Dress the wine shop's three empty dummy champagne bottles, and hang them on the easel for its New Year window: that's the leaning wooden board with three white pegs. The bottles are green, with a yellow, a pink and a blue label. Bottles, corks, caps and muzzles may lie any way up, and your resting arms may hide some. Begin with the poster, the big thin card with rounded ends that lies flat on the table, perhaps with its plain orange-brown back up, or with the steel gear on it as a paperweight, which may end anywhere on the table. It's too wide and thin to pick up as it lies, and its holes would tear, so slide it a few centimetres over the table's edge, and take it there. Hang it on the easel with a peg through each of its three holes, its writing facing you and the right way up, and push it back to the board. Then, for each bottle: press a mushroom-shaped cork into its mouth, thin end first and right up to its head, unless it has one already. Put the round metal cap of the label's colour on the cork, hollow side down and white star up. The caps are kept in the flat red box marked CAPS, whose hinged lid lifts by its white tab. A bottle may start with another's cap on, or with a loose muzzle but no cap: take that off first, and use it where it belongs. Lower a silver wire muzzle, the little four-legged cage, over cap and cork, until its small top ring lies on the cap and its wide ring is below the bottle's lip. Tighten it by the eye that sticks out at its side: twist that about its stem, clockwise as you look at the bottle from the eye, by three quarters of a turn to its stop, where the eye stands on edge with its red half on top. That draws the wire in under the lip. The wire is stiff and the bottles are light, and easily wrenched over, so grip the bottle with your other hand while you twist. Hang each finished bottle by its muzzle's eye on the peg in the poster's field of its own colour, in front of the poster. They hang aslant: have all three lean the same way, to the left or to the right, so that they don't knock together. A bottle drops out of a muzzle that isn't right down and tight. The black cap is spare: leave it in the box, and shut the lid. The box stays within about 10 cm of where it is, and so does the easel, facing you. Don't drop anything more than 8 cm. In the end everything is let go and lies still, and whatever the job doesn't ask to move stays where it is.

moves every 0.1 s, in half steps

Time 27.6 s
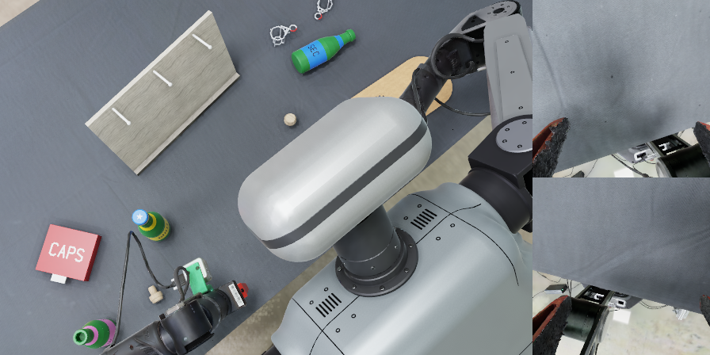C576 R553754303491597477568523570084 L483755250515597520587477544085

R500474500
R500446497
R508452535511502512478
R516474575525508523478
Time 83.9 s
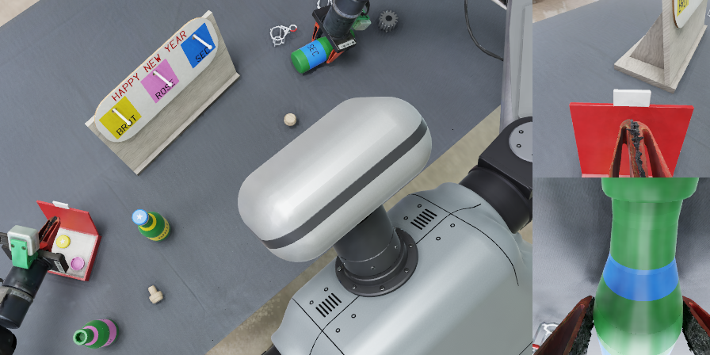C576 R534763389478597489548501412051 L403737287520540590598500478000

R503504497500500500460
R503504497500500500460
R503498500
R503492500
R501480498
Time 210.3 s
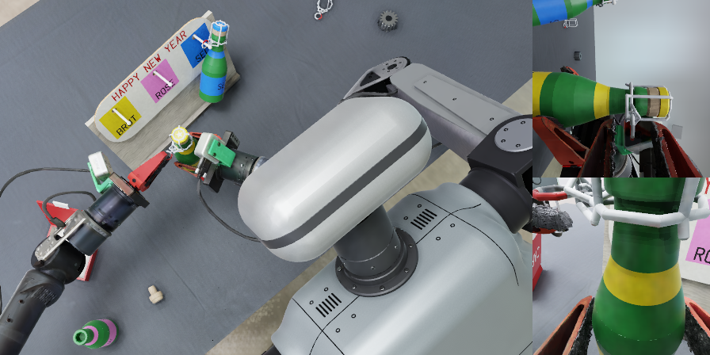C576 R464726319409523535537501593051 L460708310567500574500400500023

L508500506
L506500505
L505500504
L503500503
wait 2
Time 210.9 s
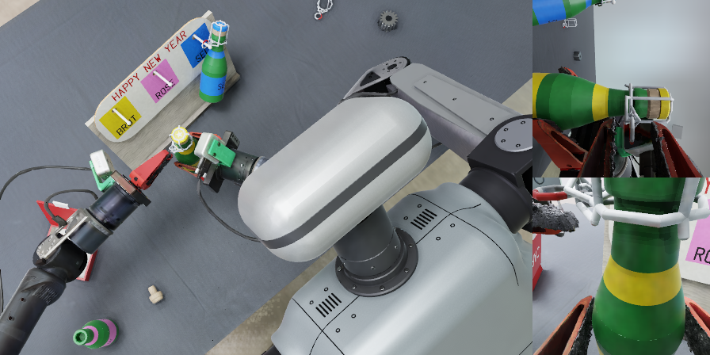C576 R464726319409523535537501593051 L461708310567500574500400500023

L500502503
L499504502
L499504502500500497478
L499502502500500497478
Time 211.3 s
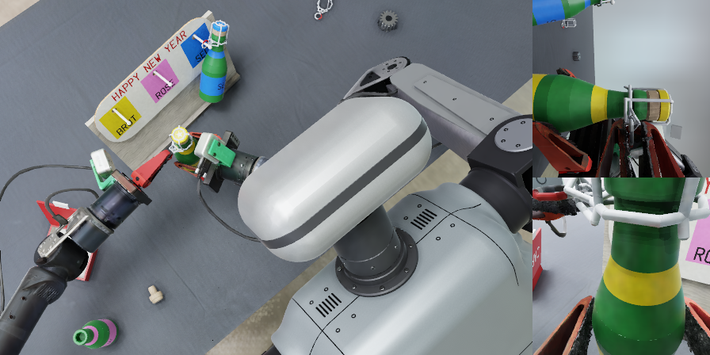C576 R464726319409523535537501593051 L461708311567500574500400500006

L498504499500500500491
hold
hold
hold
L498502499529500531499
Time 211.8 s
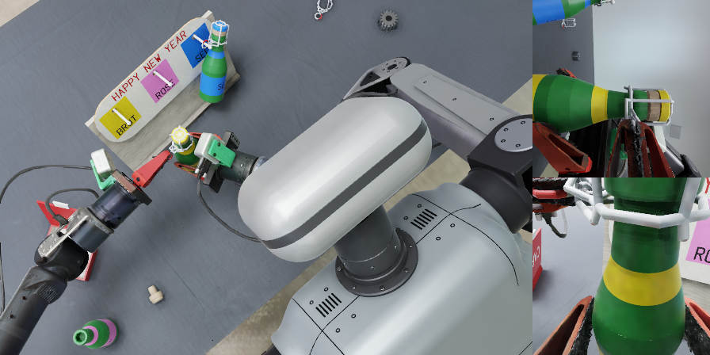C576 R464727319409523535537501593051 L461708311567499574499400500002

L500502500558500565499
L500502500564500573499
L501500498564500573499
L500500500566500574499
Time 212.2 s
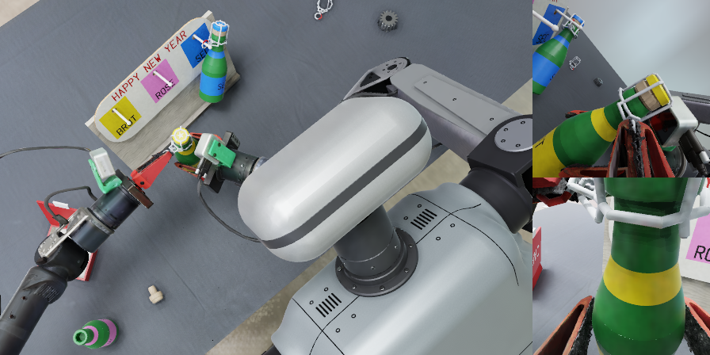C576 R464727319410524535537501593051 L461708311568499574552430452002

L501502498566500574499
L501502498566498574499
L500502500564498573499
L500502500563500572499
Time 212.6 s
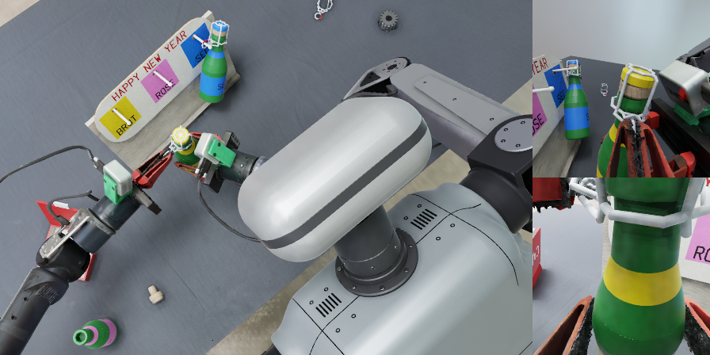C576 R464727319410524535537501593051 L461709312567500574574498433002

L500502500564500573499
L501502498566498574499
L501502498566498574499
L501504498563498572499
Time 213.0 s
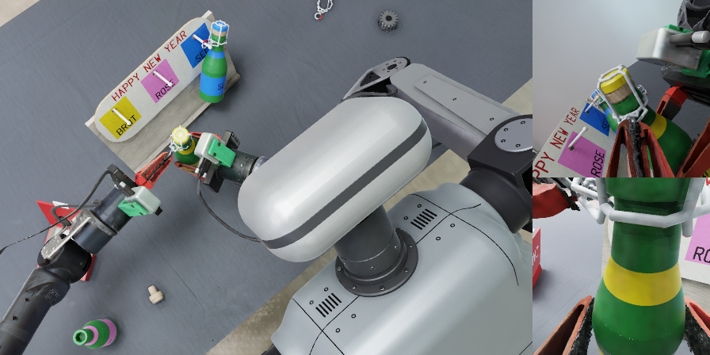C576 R464727319410524536537501593051 L460708312567500574555568451002

L500502500563500572499
L500502500564500573499
L501502498566500574499
L498502499564498573499
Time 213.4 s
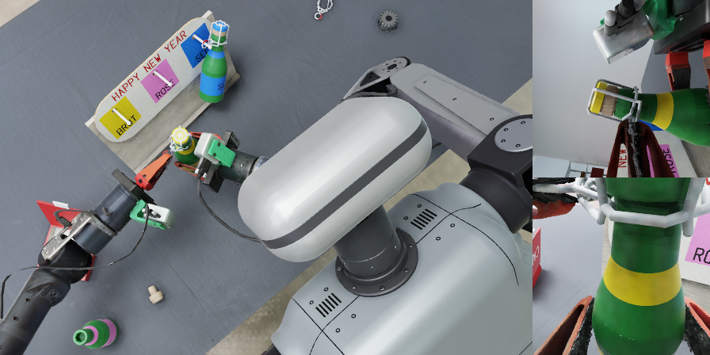C576 R464726319409523535537501593051 L460708312566500575506600495002

L500502500564500573499
L500502500564500573499
L500502500566500574499
L500502500566500574499
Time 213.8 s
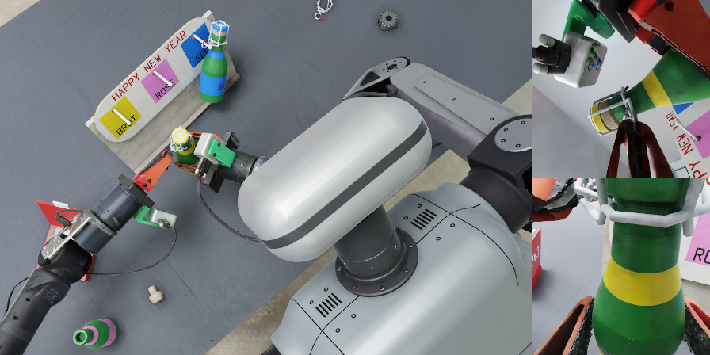C576 R464726319409523535537501593051 L460707312566500575459583537002

L500502500566500574499
L500502500566500574499
L500500500566500574499
L498500499564500573499
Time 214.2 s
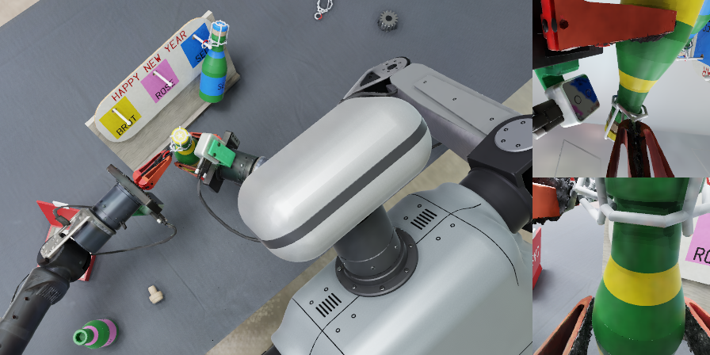C576 R464726319409524535537501593051 L460707312566499575426514565002

L498500499564500573499
L501500498537500543499
L501500498510500510499
hold
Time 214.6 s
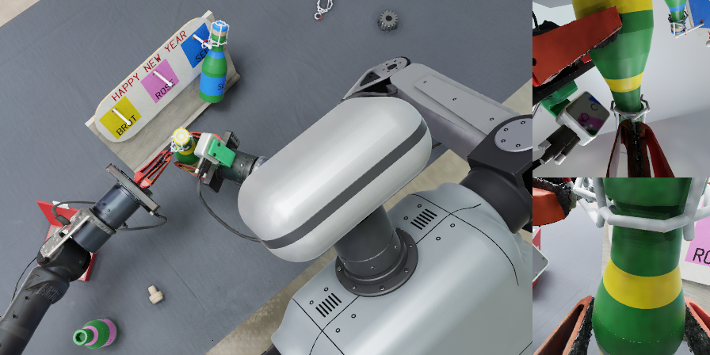C576 R464726319409523535537500593051 L461707311566498575426481565002

hold
L500502500500500503521
L500502500500500503521
L500500500500500500514
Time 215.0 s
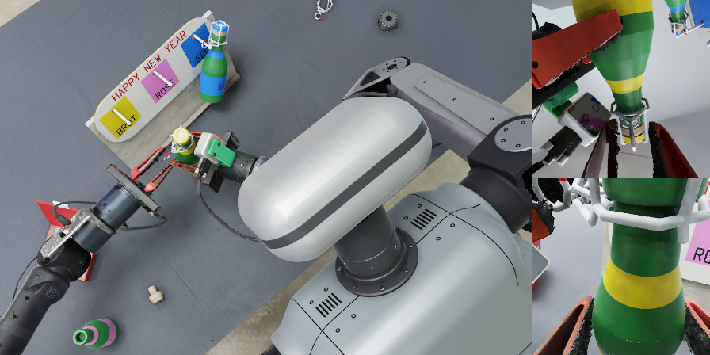C576 R464726319409523535537501593051 L461707311567499575427480565020

hold
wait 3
L494500495
L489500488
L479500478
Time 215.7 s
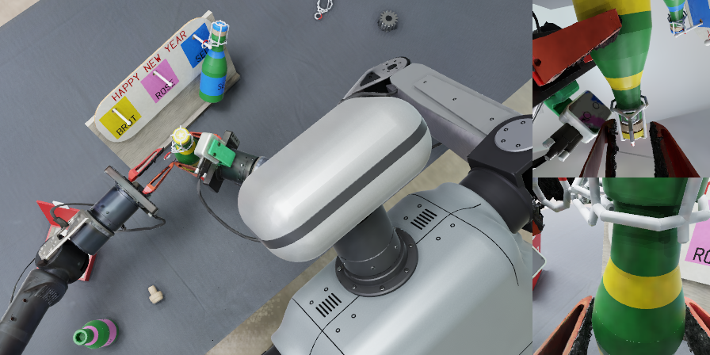C576 R464726319409523535537501593051 L460707310566499575427480565022

L473500473
L468502469
L470502468
L481504479
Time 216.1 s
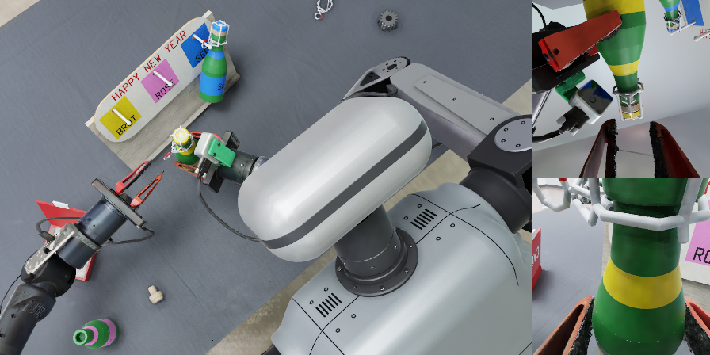C576 R464726319409523535537501593051 L455706305566499575427480565022

L491504492
hold
hold
hold
R497500500497500500490 L498502490486496486500
